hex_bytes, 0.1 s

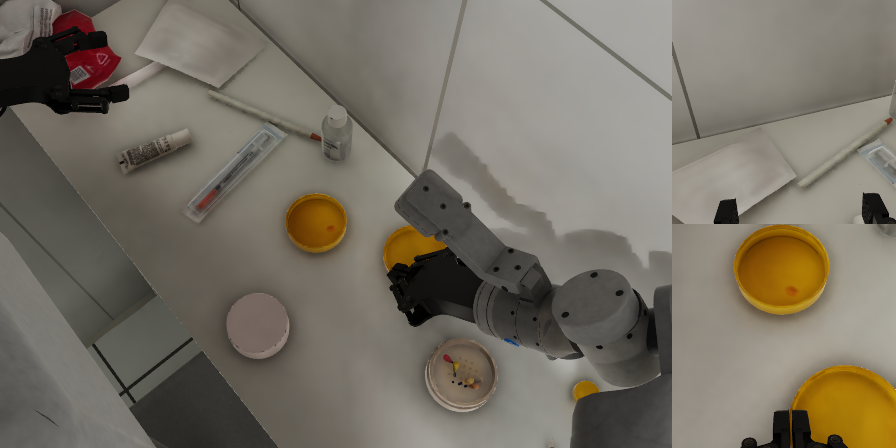R 66 671 258, -54 71 45, 63 -1 77, 2. L -250 596 473, 88 26 41, 42 0 -91, 72. Camera 699, 0 90 43, 100 0 0

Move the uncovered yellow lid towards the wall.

7F2802812800800800FFF800800800800800800000
